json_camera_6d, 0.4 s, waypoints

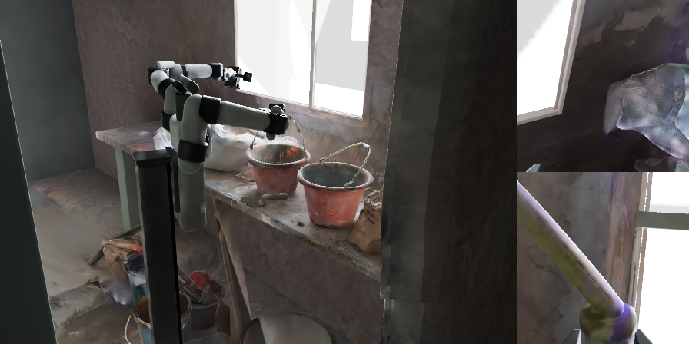R 103 -253 2050, 33 -10 94, 9 -99 -13, 20. L -97 -453 2302, 37 16 91, -18 98 -10, 53. Camera 827, 0 -94 -34
{"right": {"position": [0.103, -0.253, 2.050], "rotation": [-0.940, -0.126, 0.318, 0.088, -0.987, -0.132], "gripper": 0.020}, "left": {"position": [-0.097, -0.453, 2.302], "rotation": [0.910, 0.124, -0.396, -0.179, 0.978, -0.103], "gripper": 0.053}}

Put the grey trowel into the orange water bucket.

{"right": {"position": [0.094, -0.229, 2.029], "rotation": [-0.938, -0.138, 0.318, 0.111, -0.989, -0.102], "gripper": 0.061}, "left": {"position": [-0.096, -0.453, 2.302], "rotation": [0.910, 0.125, -0.396, -0.179, 0.979, -0.102], "gripper": 0.054}}
